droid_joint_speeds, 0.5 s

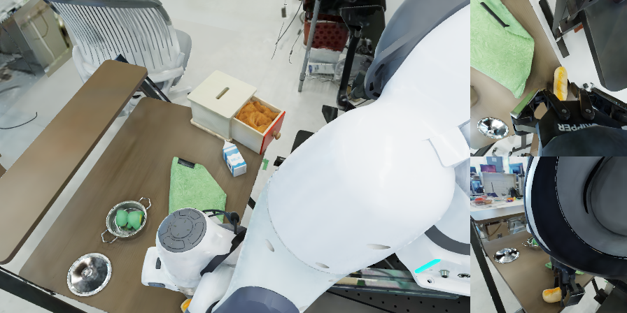R joints 59 38 -20 -132 44 163 -64, 412 262 11, 0 0 -100, -91 42 0, 55. Camera 268 421 794, 23 -55 -80, -93 -38 0

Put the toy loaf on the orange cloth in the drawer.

[-0.01, 0.00, 0.00, 0.00, 0.00, 0.01, -0.01, 0.82]
